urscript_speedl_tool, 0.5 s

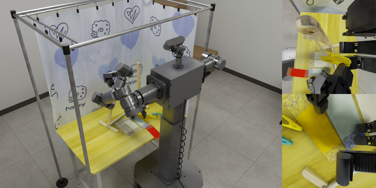R -15 1421 1731, 23 97 6, 87 -18 -45, 84, tips -59 -46 148, -84 -141 146, -60 -161 144, -6 -90 62. L -201 1055 1662, 32 94 -12, -89 34 30, 0, tips -58 103 101, -54 108 108, -26 118 110, -11 105 32. Camera 1458, 0 56 83, 100 0 0

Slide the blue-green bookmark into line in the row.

speedl(in_tool([0.002, -0.010, -0.002, 0.00, 0.00, 0.00]), a=5) # right
rq_move(76) # right
set_thumb([0.000, 0.000, 0.000]) # right
set_index([-0.001, -0.002, 0.000]) # right
set_middle([0.000, 0.000, 0.000]) # right
set_ring([0.000, 0.000, 0.000]) # right
speedl(in_tool([0.000, 0.000, 0.000, 0.00, 0.00, 0.00]), a=5) # left
rq_move(255) # left
set_thumb([0.000, 0.000, 0.000]) # left
set_index([0.000, 0.000, 0.000]) # left
set_middle([0.000, 0.000, 0.000]) # left
set_ring([0.000, 0.000, 0.000]) # left
